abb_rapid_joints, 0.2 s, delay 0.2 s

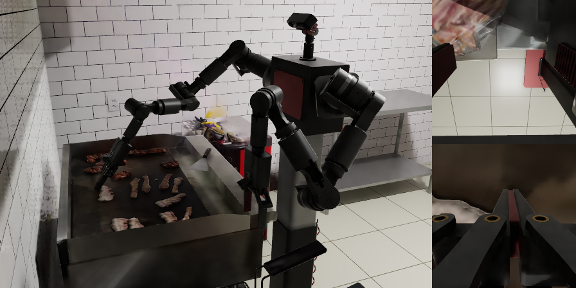R joints -41 77 81 -56 19 63 21, 782 -174 20, 58 8 -81, 13 -99 0, 0. L joints 51 71 -96 -114 -48 142 -50, 376 464 135, 2 -1 -100, 1 -100 1, 86. Camera 845 1408 756, -32 -88 -34, -94 35 0
T_ROB_R: MoveAbsJ [-40.6,77.0,81.0,-55.6,18.9,62.6,21.2], vmax, fine, tool0;
T_ROB_R: g_MoveTo 0.0;
T_ROB_L: MoveAbsJ [50.9,71.2,-95.8,-113.9,-48.0,141.7,-50.0], vmax, fine, tool0;
T_ROB_L: g_MoveTo 85.6;

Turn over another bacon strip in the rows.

T_ROB_R: MoveAbsJ [-43.0,80.2,78.7,-64.4,10.2,70.6,35.0], vmax, fine, tool0;
T_ROB_L: MoveAbsJ [51.3,71.5,-95.8,-114.3,-47.9,141.5,-50.1], vmax, fine, tool0;
